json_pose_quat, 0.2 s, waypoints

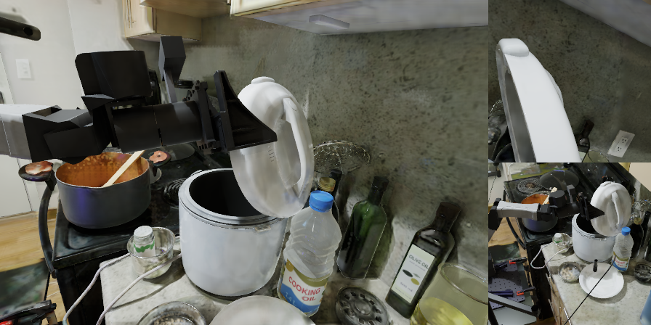R 600 -259 326, 97 -17 15, -22 -90 38, 74. Camera 371 -536 433, 55 74 -38, 82 -56 10
{"arm": {"position": [0.600, -0.259, 0.326], "rotation": [0.212, 0.649, 0.070, 0.727], "gripper": 0.074}}

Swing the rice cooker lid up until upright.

{"arm": {"position": [0.601, -0.288, 0.319], "rotation": [0.149, 0.649, 0.008, 0.746]}}
